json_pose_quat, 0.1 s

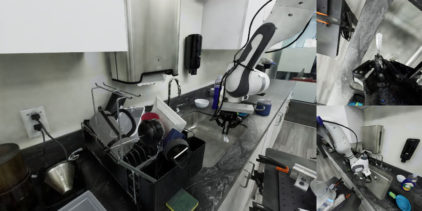R 370 -198 61, 1 3 -100, 95 30 2, 14. Camera 257 565 464, 54 -77 -35, -82 -57 0
{"arm": {"position": [0.370, -0.198, 0.061], "rotation": [0.006, -0.591, -0.807, -0.015], "gripper": 0.014}}

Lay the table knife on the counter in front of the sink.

{"arm": {"position": [0.331, -0.211, 0.068], "rotation": [0.002, -0.658, -0.753, -0.010], "gripper": 0.000}}
